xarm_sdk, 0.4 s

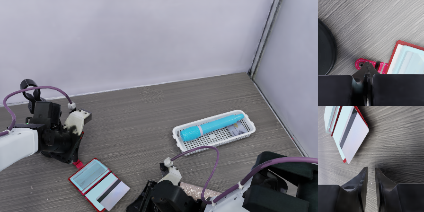R 253 13 20, 65 53 -55, -6 -68 -73, 10. L 448 168 24, 40 -34 -85, -62 -78 2, 0. Camera -41 5 741, 67 -14 -73, -20 -98 1
right.set_servo_cartesian([252.6, 12.9, 19.9, -127.1, -24.0, -33.8])
right.set_gripper_position(97)
left.set_servo_cartesian([448.2, 168.1, 24.5, 178.7, -31.8, -37.6])
left.set_gripper_position(0)

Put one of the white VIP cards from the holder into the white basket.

right.set_servo_cartesian([259.8, 23.0, 40.9, -115.7, -12.5, -43.3])
right.set_gripper_position(108)
left.set_servo_cartesian([439.5, 177.7, 4.5, 178.3, -28.9, -35.4])
